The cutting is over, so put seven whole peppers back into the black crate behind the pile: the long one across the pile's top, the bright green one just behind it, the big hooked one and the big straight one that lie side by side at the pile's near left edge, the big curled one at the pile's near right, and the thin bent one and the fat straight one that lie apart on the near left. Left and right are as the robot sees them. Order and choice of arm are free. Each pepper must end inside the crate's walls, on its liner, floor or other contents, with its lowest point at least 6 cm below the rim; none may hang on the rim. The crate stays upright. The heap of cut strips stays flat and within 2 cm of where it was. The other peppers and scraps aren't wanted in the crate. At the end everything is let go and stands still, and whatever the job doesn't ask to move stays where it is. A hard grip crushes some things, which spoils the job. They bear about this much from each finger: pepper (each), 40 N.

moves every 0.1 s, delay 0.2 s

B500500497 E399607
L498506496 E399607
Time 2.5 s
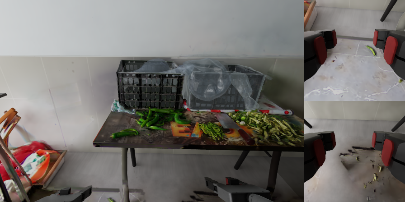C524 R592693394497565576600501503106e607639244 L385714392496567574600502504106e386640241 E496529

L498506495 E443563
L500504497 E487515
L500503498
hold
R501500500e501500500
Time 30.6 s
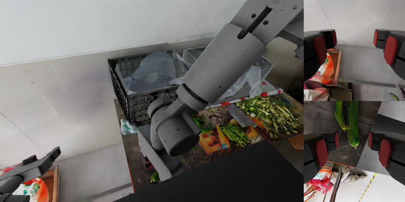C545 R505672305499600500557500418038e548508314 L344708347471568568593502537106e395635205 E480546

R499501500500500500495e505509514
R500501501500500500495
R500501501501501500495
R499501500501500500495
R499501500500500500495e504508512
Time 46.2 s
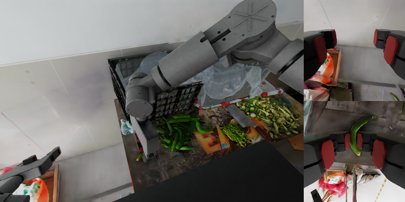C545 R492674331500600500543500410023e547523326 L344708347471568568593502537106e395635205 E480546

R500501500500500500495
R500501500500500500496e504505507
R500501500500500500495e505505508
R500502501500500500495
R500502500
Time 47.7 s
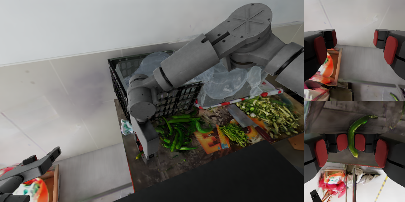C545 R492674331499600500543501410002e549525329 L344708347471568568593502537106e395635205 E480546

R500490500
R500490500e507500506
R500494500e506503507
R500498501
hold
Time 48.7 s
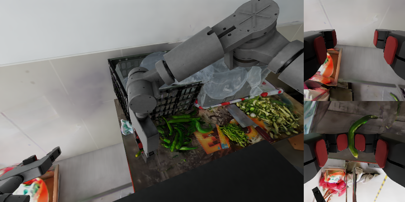C545 R492669331499600500543501410002e552523330 L344708347471568568593502537106e395635205 E480546

hold
R500492500
R500484499
R500472500
R500462501
R503450505501495500500
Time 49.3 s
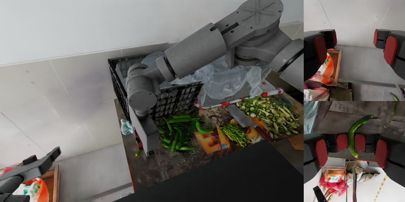C545 R492663331500600500543500410002e554520329 L344708347471568568593502537106e395635205 E480546

R507443509503490500500
R510440513505485500500e519458478
R513439515506482500500e521455473
R512438514506482501500
R514439516507482501500
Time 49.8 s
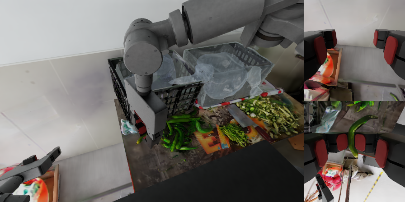C545 R496634335498600506561506421002e563504322 L344708347471568568593502537106e395635205 E480546

R513440519507481501500e527469475
R513441522507480501500e525471472
R509449533507479501500
R507457544507478500500
R503473555507480500500e510499502
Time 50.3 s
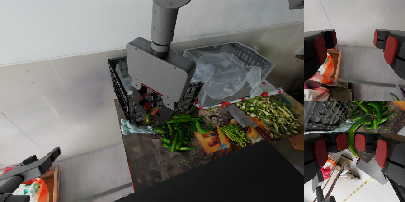C545 R503604346493598517585515450002e575491314 L344709347471568568593502537106e395635205 E480546

R500486560506482500500e503502504
R497495562505484501500
R495501562505484501500
R495505563505484500500e490515516
R495505563505485500500e484516513
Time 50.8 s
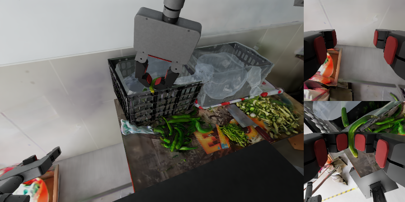C545 R503597378486596525597518483002e578494319 L344709347471568568593502537106e395635205 E480546

R494520555504487499500
R495536547502488498500
R497551527498493497500
R499558511495498497500
R499552504496500497500e477524507
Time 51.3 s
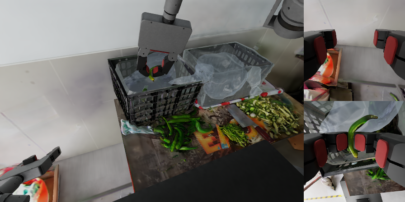C545 R502609405483595526598517504002e571506329 L344708347471568568593502537106e395635205 E480546

R499544501497500498500e479519503
R498530501
R499521500498500499500
R500515500
R500513500
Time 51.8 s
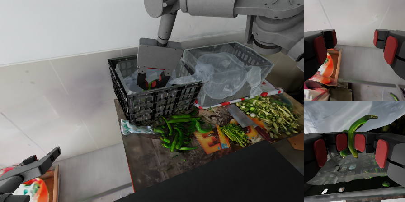C545 R500630405485597520599515504002e563516333 L344709347471568568593502537106e395635205 E480546

R500512500
R500511500
R500506500
hold
hold
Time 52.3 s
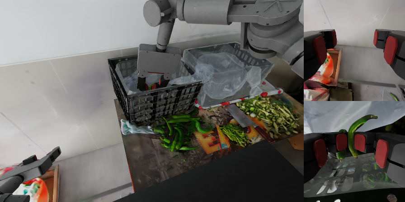C545 R500635405486597520599514504002e562519334 L344708347471568568593502537106e395635205 E480546

hold
R500500500500500500540
R500499500500500500540
R500497500500500500530
R500495500500500500515
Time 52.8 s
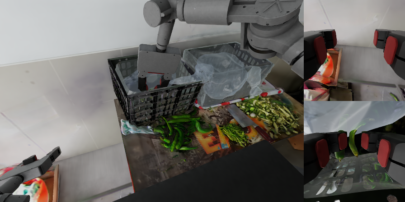C545 R500635405486597520599514504043e562519334 L344708347471568568593502537106e395635205 E480546

R500489500501500500506
R500485500
R500474500501500502506
R501466498502500502500
R501453499503500502500
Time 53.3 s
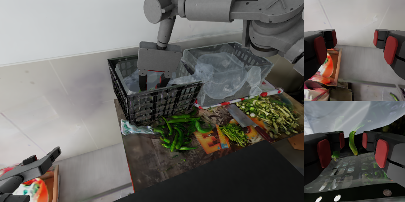C545 R500629405485597521599515504063e564515332 L344708347471568568593502537106e395635205 E480546

R501445498503500502509
R508446489503503503500
R514452481502506504500
R521468472498514505519
R526482467496522506500e527467470
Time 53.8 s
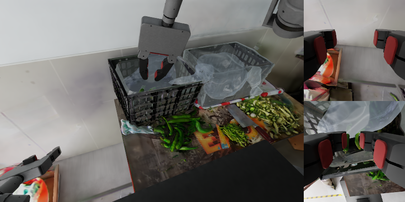C545 R502603400481595526598520501063e573501324 L344708347471568568593502537106e395635205 E480546

R530492462495524506508e528468466
R532495459494524506514
R534496458494524506504
R533497457494524506515
R532498458494524506504
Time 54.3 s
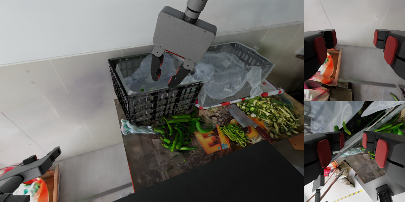C545 R519599380482595524587527458077e589486308 L344708347471568568593502537106e395635205 E480546

R532499460495524506510
R530507468495524506505
R528513475494524506508
R525525485494524506506
R523534493494524506507
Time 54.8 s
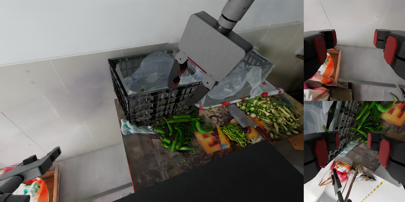C545 R536602361483596522557528423084e601479292 L344708347472568568593502537106e395635205 E480546

R521544504495524506506e508505513
R518551511495524506508e503508524
R517554513494524506507
R516555514494524506510
R512553513495519504500
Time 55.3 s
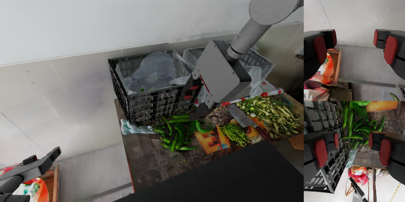C545 R546625363481596520514523404104e603482297 L344708347471568568593502537106e395635205 E480546

R508550512496513503508
R503543510498506502500e489518534
R499538509
R497526506
R499517503
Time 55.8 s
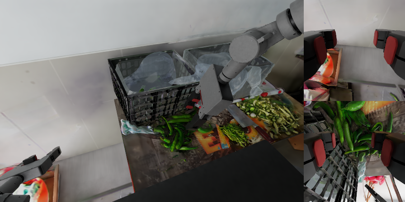C545 R549649369480596519493517402106e597488312 L344708347471568568593502537106e395635205 E480546

R500509501
R499502502
hold
hold
hold
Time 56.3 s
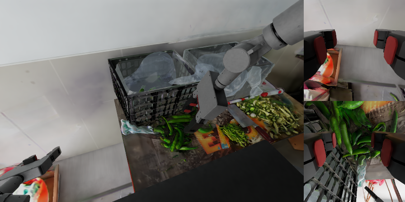C545 R549654369479596518493517402106e594492317 L344708347471568568593502537106e395635205 E480546

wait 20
R500502503500500500495
R499504506500500500495
R499506506500500500495
R499507506500501500495
R499507506500501500495
R499506506500500500495
R499506506500500500495
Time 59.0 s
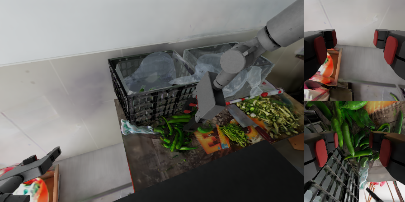C545 R549657372480596518492517402071e593494320 L344708347471568568593502537106e395635205 E480546

R498506506500501500495
R498506506500501500495
R499506506500500500495
R499507506500500500513
R499507506500501500495
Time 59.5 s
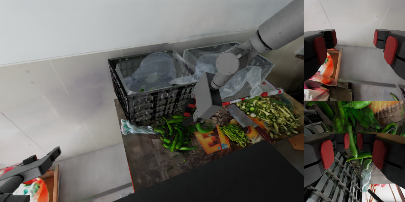C545 R548660375480596519491517402071e591497323 L344708347471568568593502537106e395635205 E480546

R498506506500500500507
R498506506500500500495
R498506505500500500509
R498507504500500500495
R499506503500500500518
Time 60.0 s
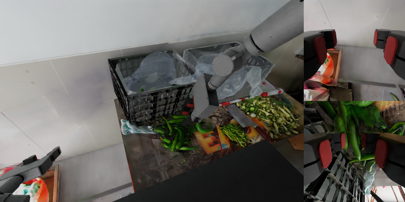C545 R548664379480596519490517402025e590500326 L344708347471568568593502537106e395635205 E480546

R499505502500500500495
R499505501500500500520
R500505501
R500505501500500500509
R499504501
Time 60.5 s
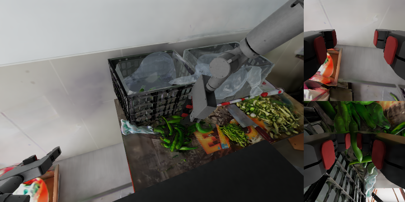C545 R547666380480596519490517402044e589502328 L344708347471568568593502537106e395635205 E480546

R500503500500500500495
R500501499
R500501498500500500495
R501501498500500500495
R501501499500500500495
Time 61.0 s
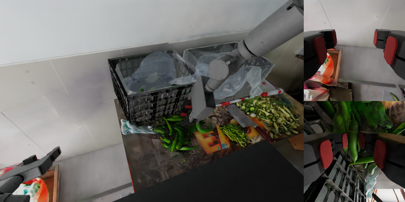C545 R546667380480596519491518402021e588503329 L344708347471568568593502537106e395635205 E480546

R501502499500500500495
R500502500500500500495
R500503500500500500495
R500503500500500500495
R500503500500500500495
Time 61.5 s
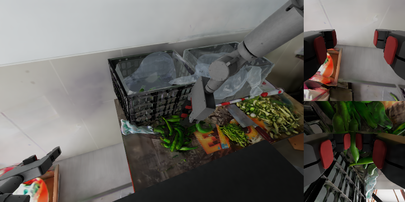C545 R547669380480596519491518402024e588503329 L344708347471568568593502537106e395635205 E480546

R500502500500500500496
hold
hold
R500500500500500500509
hold
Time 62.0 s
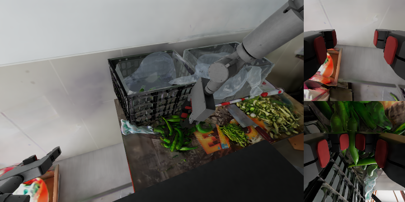C545 R547670379480596519491517402002e588504330 L344708347471568568593502537106e395635205 E480546

R500499499
R500497499
R500495499
R501492498
R501491497
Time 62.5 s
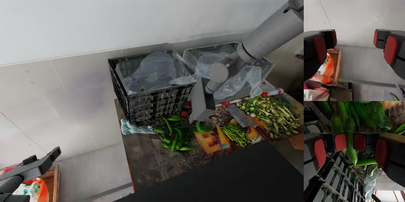C545 R547669379480596519491518402002e588503329 L344708347471568568593502537106e395635205 E480546

R501493498
R501494498
R501492498
R501494498
R500497499
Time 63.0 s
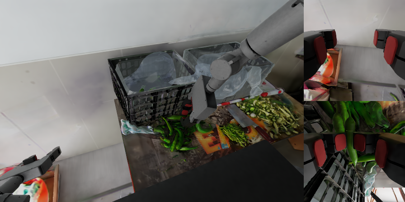C545 R547665379480596520491518402002e589501327 L344708347471568568593502537106e395635205 E480546

hold
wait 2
R501494497
R503487494
R504476489
R505468484
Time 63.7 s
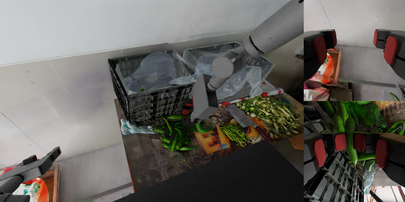C545 R547662377480596519491518402002e590497322 L344708347471568568593502537106e395635205 E480546

R499457483501503501500
R493448484501507501500
R487443486502510502500
R483443486502511502500e510478453
R482443487502511502500e512483457
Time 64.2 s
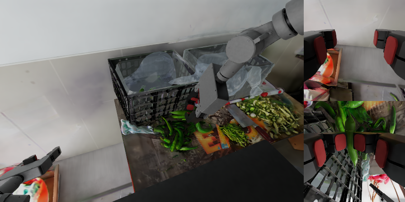C545 R546639369480595522482519404002e595485305 L344708347471568568593502537106e395635205 E480546

R483442488502510502500
R480443489502512503500
R478443492502512503500
R471450503502513503500e491496485
R464456514502514503500e481499501
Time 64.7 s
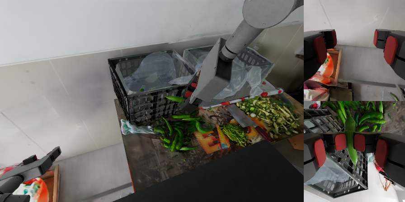C545 R536609362481594529461520410002e595478287 L344708347471568568593502537106e395635205 E480546

R461473528501512502500
R459487537501510502500
R461498542501510502500
R461503544501509501500
R461505544501509501500e461525542
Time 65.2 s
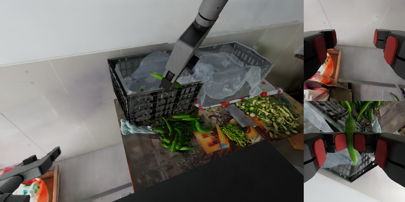C545 R515595378483592536441520422002e580481291 L344708347471568568593502537106e395635205 E480546

R461505544501509501500e463530542
R463512544501509501500
R465521541500509501500
R475537528497505499500
R486550515495501497500
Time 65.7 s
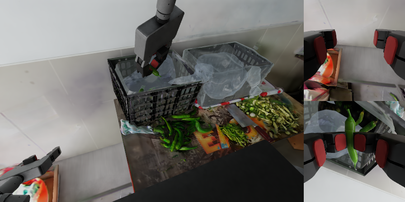C545 R495600402487591540428519433002e560497309 L344708347471568568593502537106e395635205 E480546

R494547507496500497500
R498541501497500497500
R499527501
R500517501498500499500
R500508500
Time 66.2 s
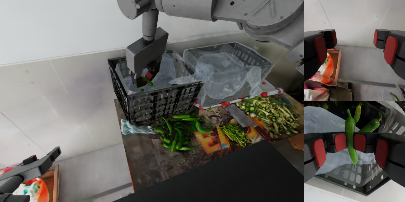C545 R492621406492594534428518433002e548514319 L344708347471568568593502537106e395635205 E480546

R501503500
hold
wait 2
R500503500
R500506500
R500507500
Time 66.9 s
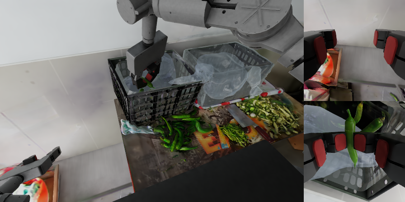C545 R492623407493594534428518433002e546517320 L344708347471568568593502537106e395635205 E480546

R499506500
R499507500
R500507500
R500507500
R500507500
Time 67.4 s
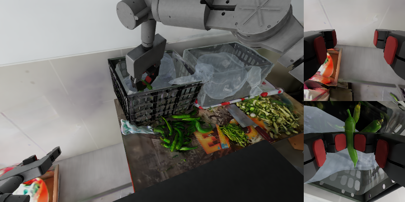C545 R491626406492594533429518432002e546517320 L344708347471568568593502537106e395635205 E480546

R500507500
R500507500
R500504501e504501505
Re504500505
hold
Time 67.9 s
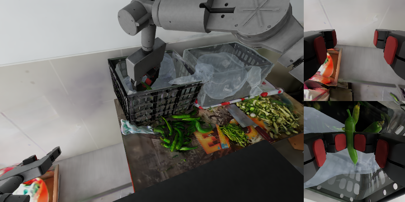C545 R492630406493594533428518433002e547517321 L344708347471568568593502537106e395635205 E480546

hold
hold
R500499500500500500540
R500499500500500500540
R500497500500500500526
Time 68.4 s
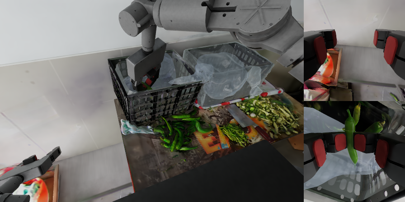C545 R492629407493594534428519433034e548517322 L344708347471568568593502537106e395635205 E480546

R500495500500500500513
R500489499500500500505
R500484499
R500472499502500501500
R501462499503500502509e513477493
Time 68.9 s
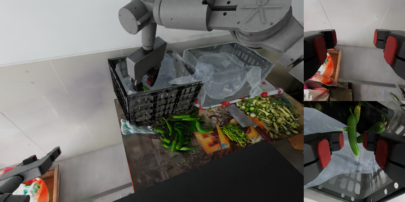C545 R492626407492594533428518433047e549514320 L344708347471568568593502537106e395635205 E480546

R504450494503500503500e519468488
R508442491504500503500
R511455485503490500515
R514473479502480497500
R518485475501476496506
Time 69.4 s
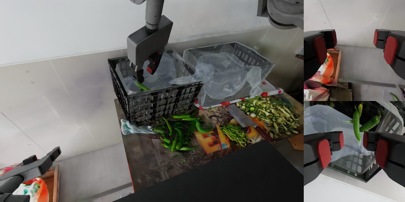C545 R494602403487591539432520430061e559501315 L344708347471568568593502537106e395635205 E480546

R520490473501475496514
R520493471502474496500
R521496469502474495510
R522497468501474495506
R523497468501474495500
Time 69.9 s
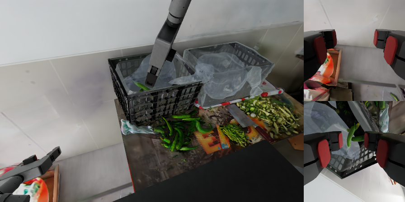C545 R505600386480593532473526407071e581489310 L344708347471568568593502537106e395635205 E480546

R523497469501474496508
R522497469502474496500
R522498469502474495500e533498494
R522498469501474495513e529500494
R522502472501474495500
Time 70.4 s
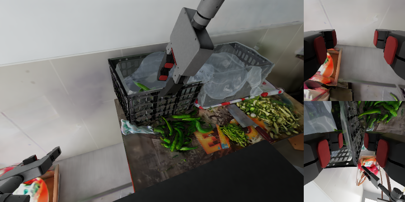C545 R516599369475594523522529407080e601486309 L344708347471568568593502537106e395635205 E480546

R521507474501474495506
R519512479501474495514
R518516483501474495500
R518524489501475495506
R518530493501475495505
